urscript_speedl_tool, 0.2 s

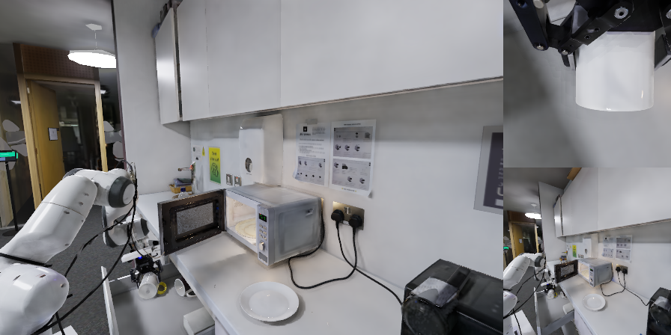R -483 710 1067, 31 89 -33, 95 -26 18, 82. Camera 548, 0 14 99, 100 1 0

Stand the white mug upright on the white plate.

speedl(in_tool([-0.030, 0.010, -0.069, 0.00, 0.00, 0.00]), a=5)
rq_move(135)
